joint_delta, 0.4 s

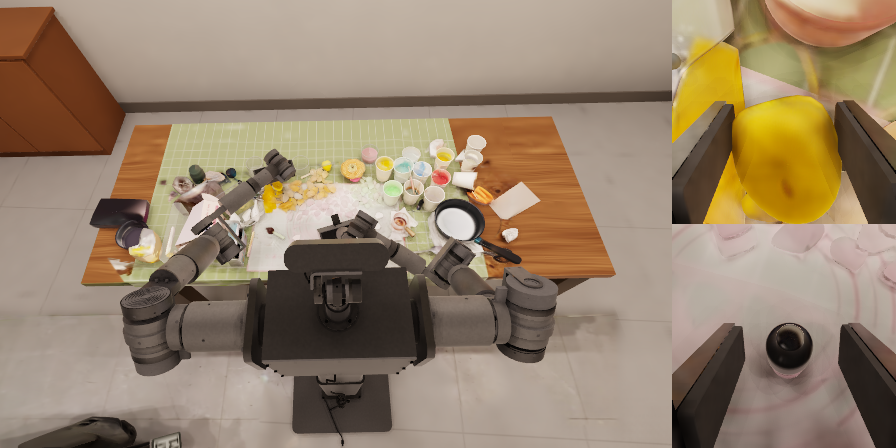R joints 138 -96 -144 -87 12 90 42, 463 8 66, 58 17 -79, 28 -96 0, 35. L joints -136 -93 145 -55 -16 80 -65, 691 249 43, 32 12 -94, 33 -94 -1, 38. Camera -170 -6 1255, 48 1 -88, -2 -100 -2

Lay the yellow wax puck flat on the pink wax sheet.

R504500509478504522495501 L489507497467494532497494
